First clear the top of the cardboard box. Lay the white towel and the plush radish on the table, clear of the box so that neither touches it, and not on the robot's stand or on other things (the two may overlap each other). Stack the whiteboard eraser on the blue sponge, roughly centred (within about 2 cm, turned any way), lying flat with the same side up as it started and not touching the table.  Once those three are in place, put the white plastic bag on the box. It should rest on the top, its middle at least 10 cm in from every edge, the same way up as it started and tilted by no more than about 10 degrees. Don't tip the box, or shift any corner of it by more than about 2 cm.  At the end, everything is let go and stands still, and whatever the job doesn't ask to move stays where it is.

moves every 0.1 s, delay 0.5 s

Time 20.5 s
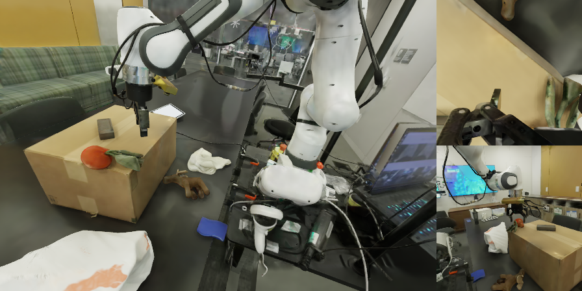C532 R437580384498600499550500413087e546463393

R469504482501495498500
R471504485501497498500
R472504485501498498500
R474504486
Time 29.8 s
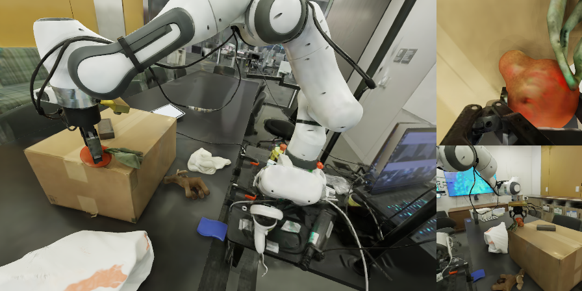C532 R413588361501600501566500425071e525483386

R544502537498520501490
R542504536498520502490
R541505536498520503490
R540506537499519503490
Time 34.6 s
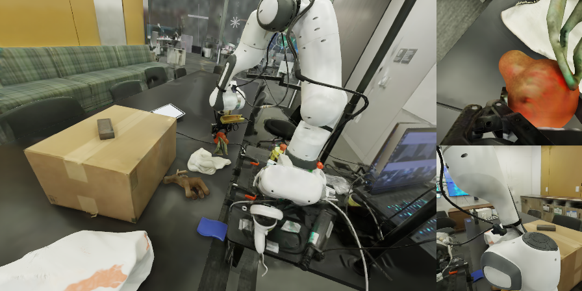C532 R520636487502600498411501454071e547476432

R497526506502501503490
R499520506502502503490
R500516506502502502490
R500513506502502502490
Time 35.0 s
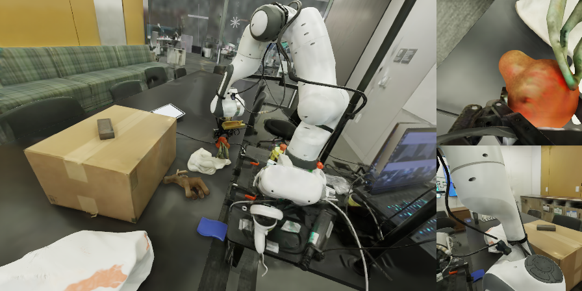C532 R523647490503600498411501454071e545484440

R500512506502502502490
R500512505502502502490
R500513505502502502490
R500512505502502502490
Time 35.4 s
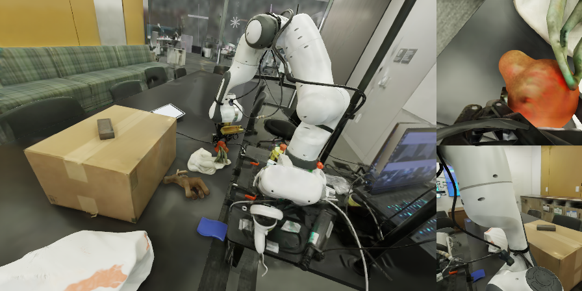C532 R522654490502600498411501454071e543489443

R501510505502502502490
R501508505502502503490
R501506504502502503490
R501505504502502502490
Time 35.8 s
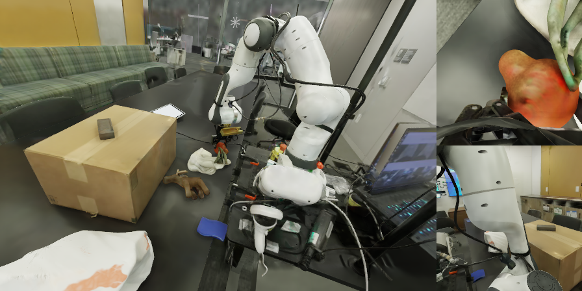C532 R522656490502600498411501454071e543492444

R502504503
R501502503
hold
hold
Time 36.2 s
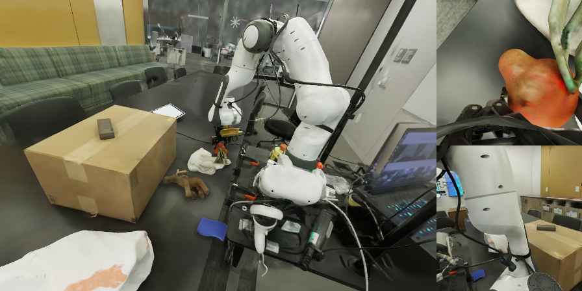C532 R522657491502600498411501454071e542493445

hold
hold
hold
hold
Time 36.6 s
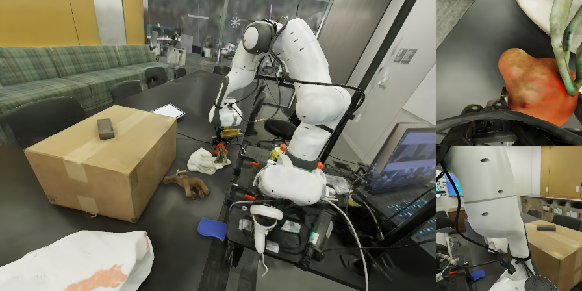C532 R522658491501600500410500456071e543494446

R500499499500500500517
R500499499500500500517
R500499499500500500517
R500499499500500500511
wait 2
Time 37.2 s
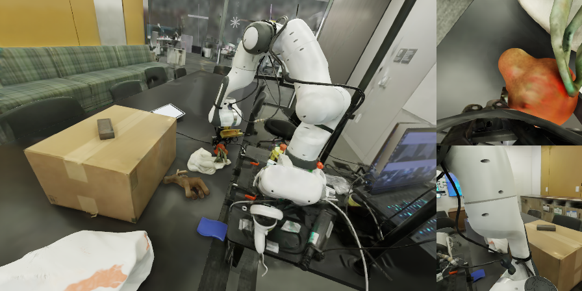C532 R522658492500600500410500456071e543494446

hold
hold
hold
hold
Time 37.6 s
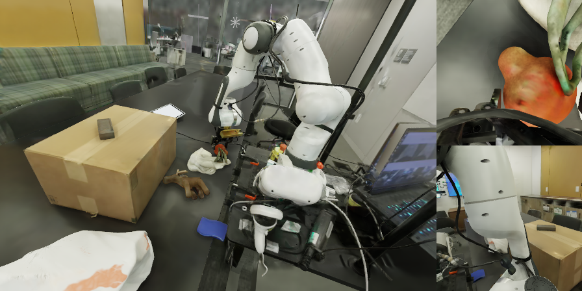C532 R522658492500600500410500456087e543494446

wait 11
R500477499
R499454499
R495434495500499501500
R493422490500499500500
R487419482501499500500
R482421475502499500500
R476428468502500500500
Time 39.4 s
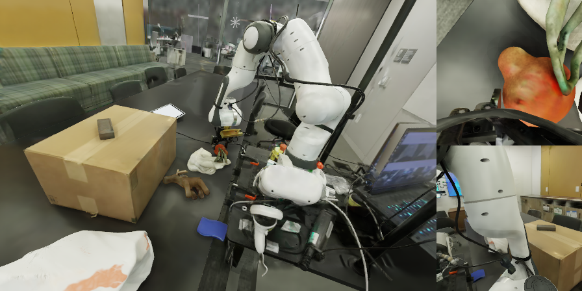C532 R522656492500600501410500456087e544490444

R472434464502500500500
R468441462502501500500
R466445462503501500500
R463450462503501500500
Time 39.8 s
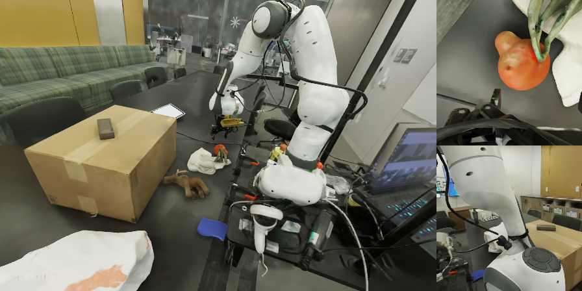C532 R516635491497600504411499453087e548477433

R461453462503501500500
R464460466502501500500
R468466470502502500500
R473471475502502499500
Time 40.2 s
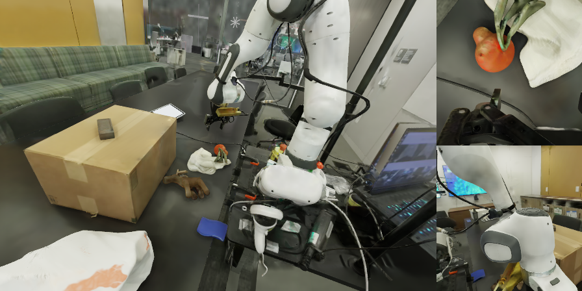C532 R504617482494599508412499452087e552465418

R474475478503502499500
R472477479503502499500
R470477480503502499500
R468478480503502498500
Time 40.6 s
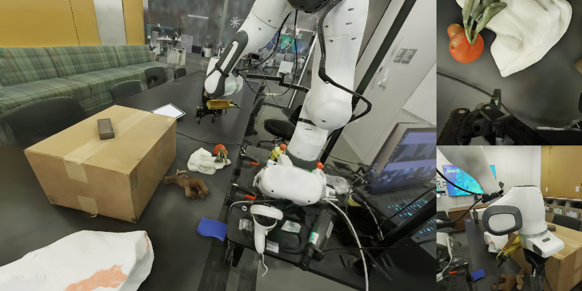C532 R490604470491599512413498450087e557460409

R467478481503502498500
R466479482504502498500
R465480482504502498500
R464481482504502499500
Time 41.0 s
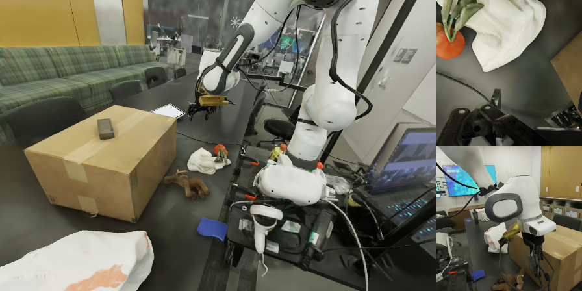C532 R481598462489598514414497450087e559458405

R464482482505502499500
R463483481505502498500
R462485480505502498500
R460487481505502498500
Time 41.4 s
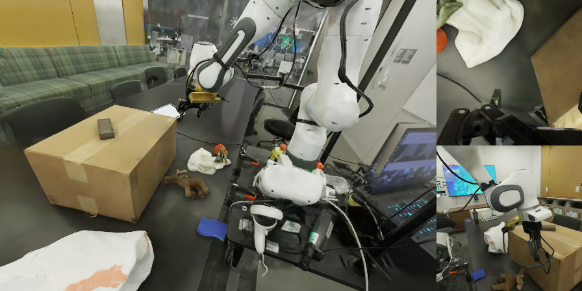C532 R470592453487598516414497449087e560457402

R459489482505502498500
R458492483505502498500
R458493484505502497500
R457494483505503497500
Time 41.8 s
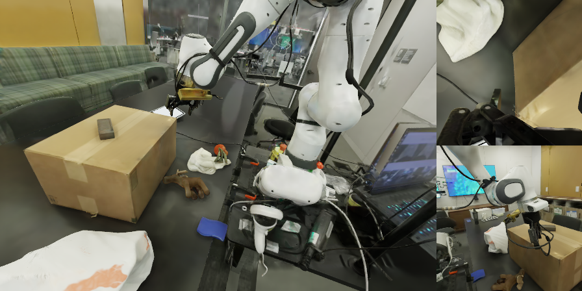C532 R460587445485597518415496448087e559457399

R456495483504503497500
R455495483504502497500
R455496482503502497500
R454497481503503497500
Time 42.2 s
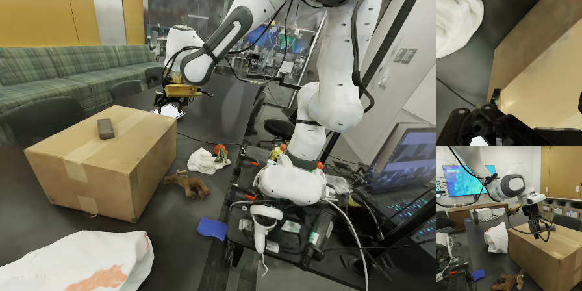C532 R449582436483597520415496447087e555458397

R454498480503503497500
R453500479502503497500
R453501478502503497500
R453502479502503497500
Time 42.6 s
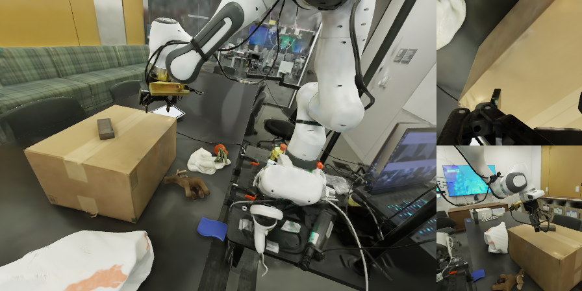C532 R437580429483596521416497446087e550461394

R452504479502503497500
R452506478502503497500
R452507478502503497500
R455510480503504498500
